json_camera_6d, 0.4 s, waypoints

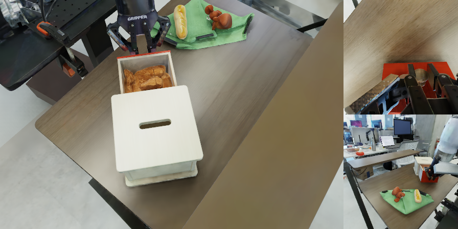R -64 -131 609, 6 71 71, 98 -16 7, 24. Camera 542, 0 -45 -89
{"arm": {"position": [-0.064, -0.131, 0.609], "rotation": [-0.163, -0.691, 0.704, 0.985, -0.160, 0.071], "gripper": 0.024}}

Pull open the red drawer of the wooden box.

{"arm": {"position": [-0.066, -0.132, 0.612], "rotation": [-0.169, -0.702, 0.692, 0.984, -0.155, 0.083], "gripper": 0.000}}
